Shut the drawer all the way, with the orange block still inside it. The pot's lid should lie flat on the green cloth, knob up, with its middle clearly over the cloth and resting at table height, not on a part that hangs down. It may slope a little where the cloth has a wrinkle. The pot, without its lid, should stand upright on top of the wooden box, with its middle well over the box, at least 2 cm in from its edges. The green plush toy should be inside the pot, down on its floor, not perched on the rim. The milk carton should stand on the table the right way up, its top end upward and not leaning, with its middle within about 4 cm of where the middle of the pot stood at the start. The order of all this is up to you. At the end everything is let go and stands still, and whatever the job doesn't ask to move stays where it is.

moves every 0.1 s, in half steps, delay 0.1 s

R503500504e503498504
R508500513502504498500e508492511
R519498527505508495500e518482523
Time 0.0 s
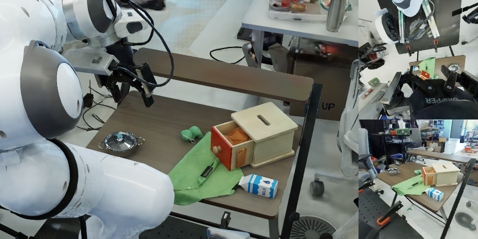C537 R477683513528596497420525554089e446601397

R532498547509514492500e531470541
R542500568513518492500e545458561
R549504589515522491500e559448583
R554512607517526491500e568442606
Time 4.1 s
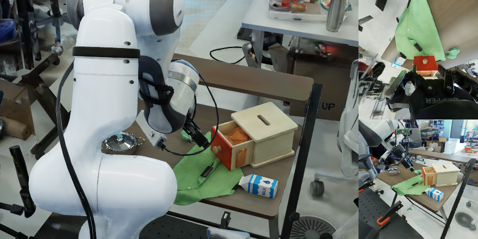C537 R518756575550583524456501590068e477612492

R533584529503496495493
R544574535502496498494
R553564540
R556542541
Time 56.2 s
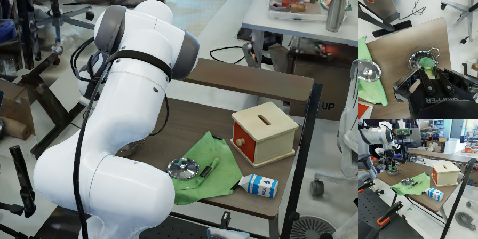C537 R454774601497600499419498559029e485640509

R509524490503502493490
R509522494503502493490
R510522496503502493490
R510516496503502493490
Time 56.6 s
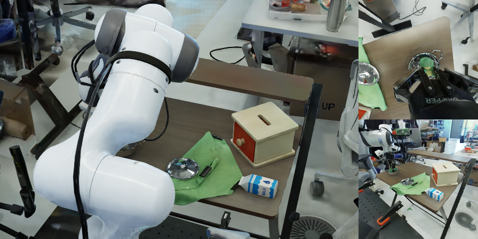C537 R454778599497600499419498559029e485642510

R510516498503504493490
R510516500503504493490
R510512500503502491490
R510510500503502491490
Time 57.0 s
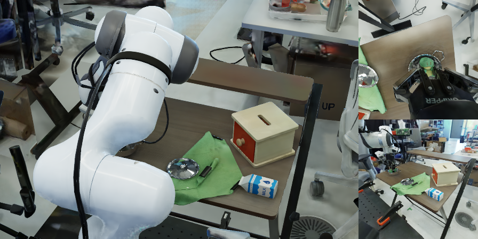C537 R454780599497600499419498559029e485643510

R510506500503502493517
R510504500503502493517
R512502500503502493517
R512502498501502494509
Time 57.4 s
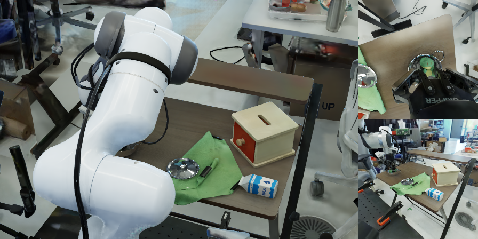C537 R454780599497600499419498559041e484644510

R508502497
R504502497
hold
hold
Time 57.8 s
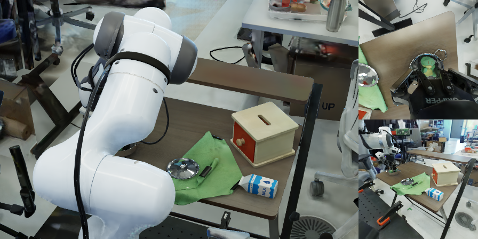C537 R455781600500600500420500559045e484644511

hold
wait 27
R502478498
R502458498
R501440496
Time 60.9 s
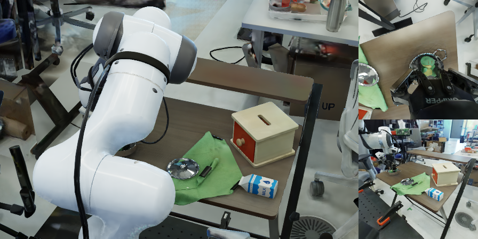C537 R455780600500600500420500560045e484643510

R500428490
R512436476
R524450462
R538472451496500503491
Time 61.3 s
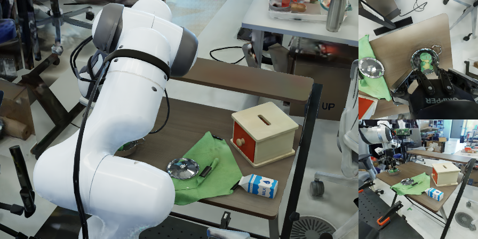C537 R457771601501600501420500560045e485638508

R545486444497500505491
R538510451499498504491
R528528461
R510540476503498506500
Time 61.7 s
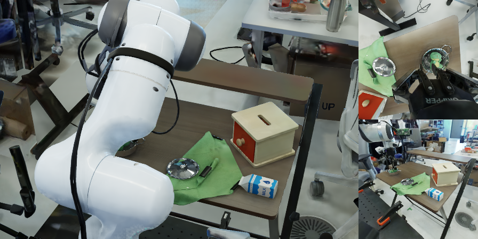C537 R464770594502600499421502561035e488633505

R500546490503498504500
R494548501505496503500
R491552510505496503500
R490548512505496503500
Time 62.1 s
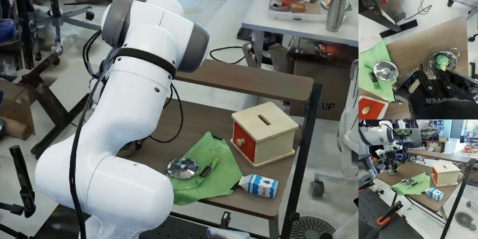C537 R466774591501600498421502561034e490633505

R490542516505498503500
R491532520506498501500
R492522524506498501500
R492518524506498501500
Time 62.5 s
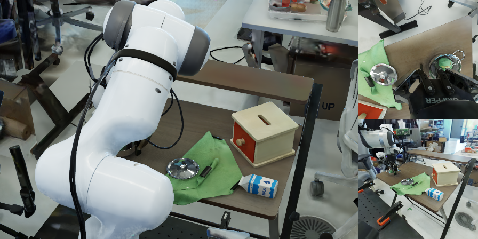C537 R466778589500600497421502561034e490636506

R492516524506498501500
R494516523506498501466
R494516523506498501466
R493516519504498499469
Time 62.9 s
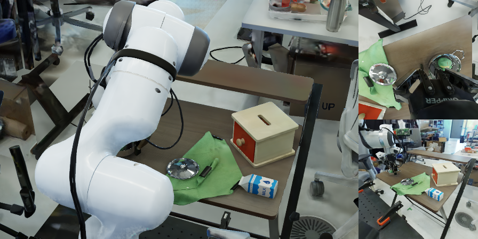C537 R466778590500600499420501560026e490636506

R496512515502498500480
R497508509502500500490
R500508500500500500493
R501510496498500500493
